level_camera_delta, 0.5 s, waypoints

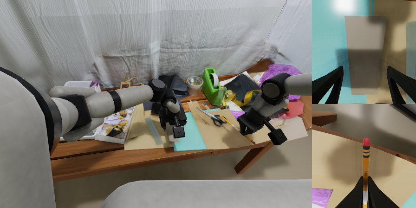R 355 524 352, -1 100 0, -88 0 -48, 6. L 69 572 410, -1 100 0, -99 -1 -16, 59. Base. Camera 597, 0 72 70, 100 0 0

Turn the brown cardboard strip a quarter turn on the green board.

R500500500500500500494 L501509500500500500501 B500500500
